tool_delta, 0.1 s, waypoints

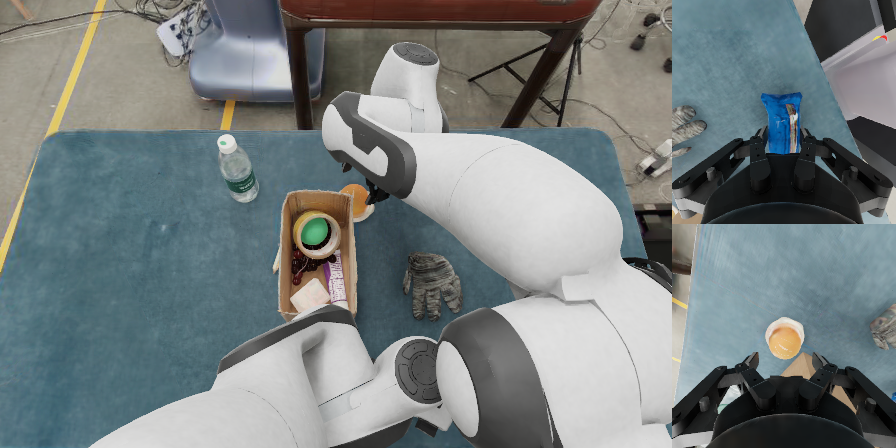R 47 769 427, -21 97 -13, 52 0 -85, 85. L 92 812 35, -2 100 0, -50 -1 -86, 47. Camera 855, 0 92 40, 100 0 0

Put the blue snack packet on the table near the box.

R500500500500501500500 L510491520501502498499
